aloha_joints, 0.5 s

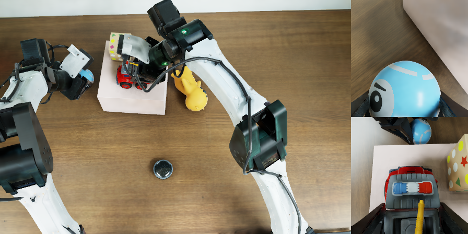R joints 30 140 136 -59 -31 -47, 453 113 155, 8 64 -76, 99 -12 0, 51. L joints 12 123 84 -27 25 48, 488 285 45, 45 -34 -83, -64 -77 -3, 51. Camera 21 36 895, 37 -3 -93, -4 -100 1
[0.213, 2.139, 1.467, -0.475, 0.441, 0.838, 0.54, 0.527, 2.443, 2.376, -1.033, -0.540, -0.813, 0.55]

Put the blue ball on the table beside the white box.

[0.222, 2.177, 1.450, -0.463, 0.486, 0.861, 0.32, 0.535, 2.438, 2.357, -1.035, -0.558, -0.824, 0.26]
